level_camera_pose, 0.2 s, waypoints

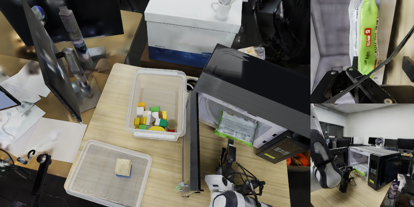R 307 827 252, 30 18 94, -6 98 -17, 70. Camera 889, 0 88 48, 100 0 0
R577707313530518594494598483070

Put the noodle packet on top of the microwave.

R582702320532512594496599489070
